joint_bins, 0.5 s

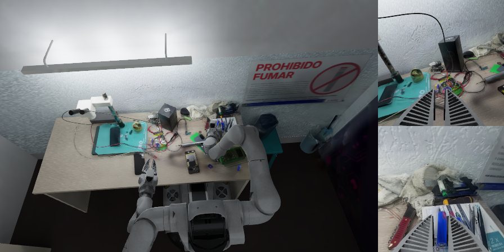R joints 20 1 -160 -103 156 50 -51, 676 -168 64, 80 -28 -53, -22 -96 18, 25. L joints 159 22 -19 -166 -13 27 10, 370 271 184, 93 -2 -37, -13 -95 -28, 17. Camera -146 49 1367, 53 -1 -85, -6 -100 -2

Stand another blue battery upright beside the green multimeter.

123 129 127 133 128 129 128 51 128 128 128 128 128 128 128 38
